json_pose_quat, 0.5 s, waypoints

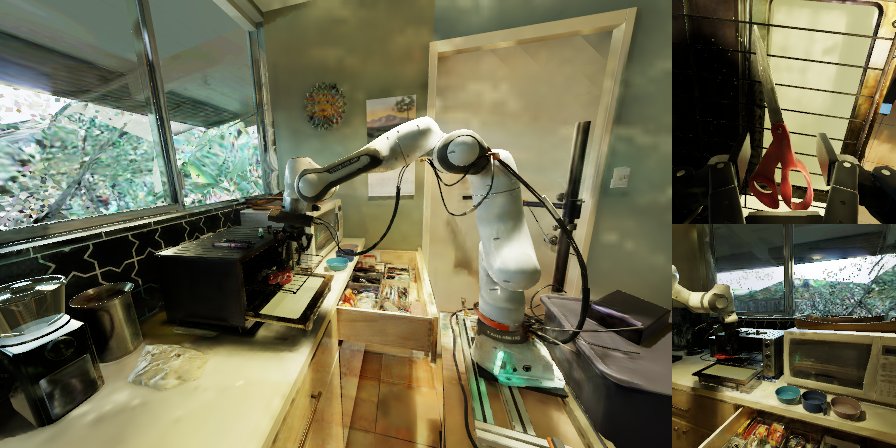R 658 76 192, 15 5 -99, -96 -24 -16, 58. Camera 197 765 486, 37 -90 -22, -93 -37 -4
{"arm": {"position": [0.658, 0.076, 0.192], "rotation": [0.066, -0.786, 0.613, -0.043], "gripper": 0.058}}

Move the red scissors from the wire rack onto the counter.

{"arm": {"position": [0.666, 0.087, 0.149], "rotation": [0.060, -0.783, 0.618, -0.046], "gripper": 0.059}}
